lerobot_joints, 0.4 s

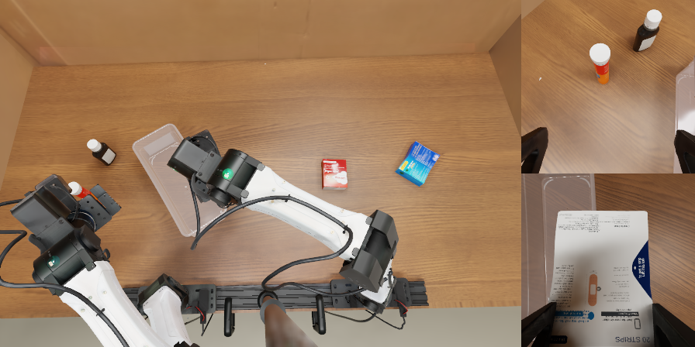R joints 59 113 110 -65 13 28, 273 132 206, 39 22 -89, 48 -88 -1, 71. L joints 41 51 56 -55 0 0, 193 411 232, 49 41 -77, 64 -77 0, 95. Camera 23 29 900, 34 -1 -94, -3 -100 -1
{"right_j1.pos": 59.4, "right_j2.pos": 113.2, "right_j3.pos": 110.1, "right_j4.pos": -65.2, "right_j5.pos": 12.6, "right_j6.pos": 28.0, "right_grip.pos": 74, "left_j1.pos": 41.0, "left_j2.pos": 51.3, "left_j3.pos": 56.0, "left_j4.pos": -55.4, "left_j5.pos": 0.5, "left_j6.pos": 0.1, "left_grip.pos": 100}

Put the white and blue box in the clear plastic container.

{"right_j1.pos": 66.7, "right_j2.pos": 126.3, "right_j3.pos": 131.3, "right_j4.pos": -77.2, "right_j5.pos": 11.5, "right_j6.pos": 33.4, "right_grip.pos": 72, "left_j1.pos": 41.0, "left_j2.pos": 51.3, "left_j3.pos": 56.0, "left_j4.pos": -55.4, "left_j5.pos": 0.5, "left_j6.pos": 0.1, "left_grip.pos": 100}
